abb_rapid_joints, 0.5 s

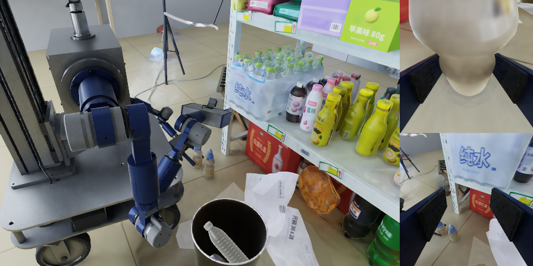R joints -92 86 70 -137 22 65 -14, 423 -49 481, 71 62 -33, 65 -76 0, 55. L joints -92 -88 96 -52 -83 47 113, 422 187 45, 43 -75 -50, -87 -49 0, 65. Camera 6 -865 998, 31 76 -56, 93 -38 0
T_ROB_R: MoveAbsJ [-92.1,86.1,69.5,-136.8,22.3,65.2,-13.9], vmax, fine, tool0;
T_ROB_R: g_MoveTo 54.9;
T_ROB_L: MoveAbsJ [-92.3,-88.0,95.8,-51.6,-83.0,46.7,112.9], vmax, fine, tool0;
T_ROB_L: g_MoveTo 65.3;

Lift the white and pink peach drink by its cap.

T_ROB_R: g_MoveTo 54.5;
T_ROB_L: MoveAbsJ [-89.8,-86.6,96.4,-57.2,-81.7,47.1,109.0], vmax, fine, tool0;
T_ROB_L: g_MoveTo 86.0;
